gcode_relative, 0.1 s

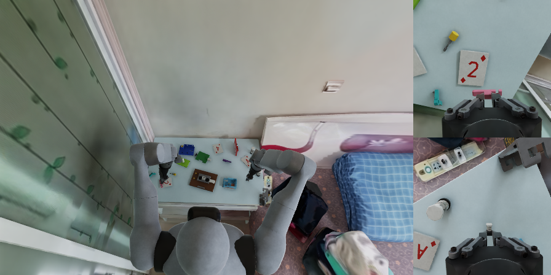R 491 -247 48, 0 15 -99, -88 47 7, 11. L 442 304 77, -22 27 -94, -91 -39 10, 13. Camera -103 -24 1396, 56 3 -83, 3 -100 -2

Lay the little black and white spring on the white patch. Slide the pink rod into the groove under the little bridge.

T1 G91 G1 X1.2 Y-3.1 Z2.2 A0.8 B0.5 C3.8 S0.0
T2 G91 G1 X1.7 Y-14.7 Z0.3 A-1.0 B-0.1 C-3.7 S0.0
